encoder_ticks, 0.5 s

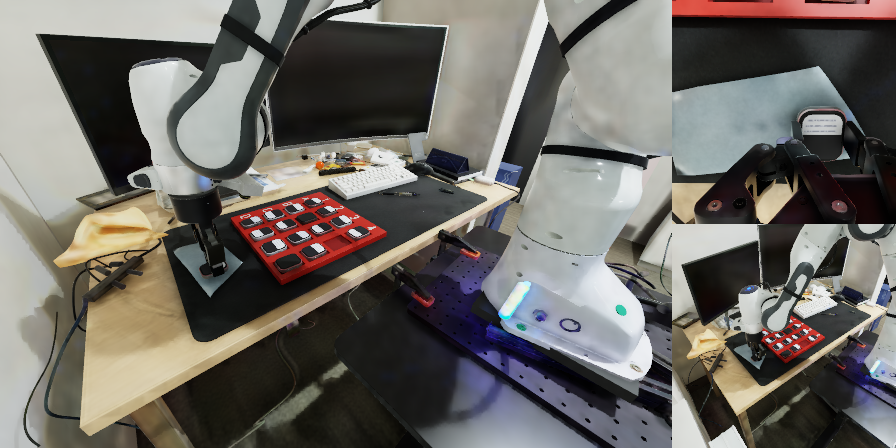R joints 21 31 17 -119 -16 149 -35, 458 364 27, 0 1 -100, -99 12 1, 40. Camera -3 475 368, 61 -60 -52, -70 -72 1
2288,2396,2236,689,1861,3743,1652,40

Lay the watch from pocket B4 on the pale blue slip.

2309,2407,2217,702,1857,3737,1656,28
